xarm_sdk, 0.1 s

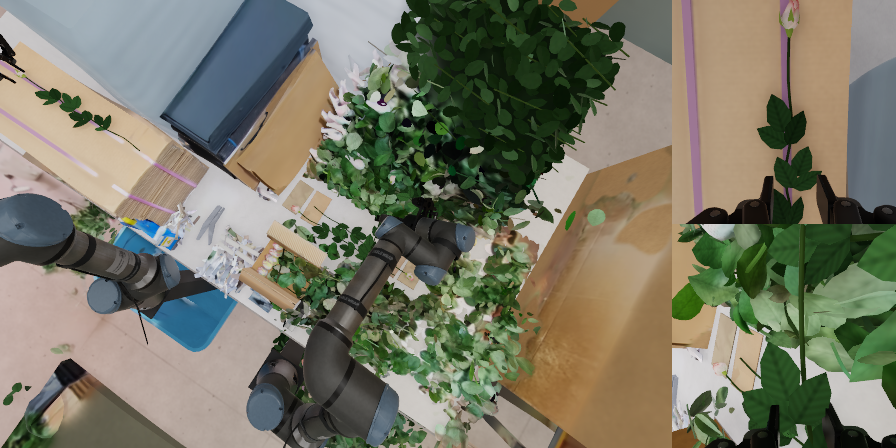R 694 -301 132, -12 69 -72, 25 -68 -69, 33. L 435 748 433, 0 3 -100, 100 -2 0, 34. Camera 485 -245 1186, 10 6 -99, 54 -84 0
right.set_servo_cartesian([693.5, -301.3, 132.3, -136.2, -5.4, 15.5])
right.set_gripper_position(321)
left.set_servo_cartesian([434.9, 747.8, 433.1, 179.8, -1.7, 89.1])
left.set_gripper_position(330)

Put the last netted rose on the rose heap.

right.set_servo_cartesian([693.7, -299.8, 129.5, -136.2, -5.3, 15.5])
right.set_gripper_position(209)
left.set_servo_cartesian([434.9, 747.7, 433.1, 179.8, -1.7, 89.1])
left.set_gripper_position(332)
